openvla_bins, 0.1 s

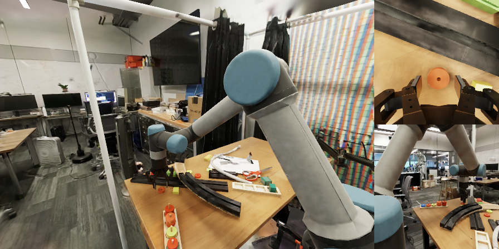R -129 300 751, 3 97 25, 98 -8 17, 48. Camera 512, -3 -97 -25

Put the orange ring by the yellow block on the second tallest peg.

128 131 129 128 128 128 145
